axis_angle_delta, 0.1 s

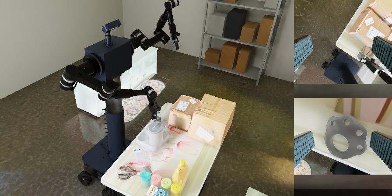R 330 168 31, 9 31 -95, 37 -89 -26, 81. L 295 497 531, 28 3 -96, 62 -77 15, 84. Camera 1215 -1298 1400, -46 68 -56, 83 56 0

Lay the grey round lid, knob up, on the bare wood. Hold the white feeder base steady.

right position: 0.1 0.0 1.4; rotation: -0.99 0.07 -0.12 0.4; gripper: 7.8
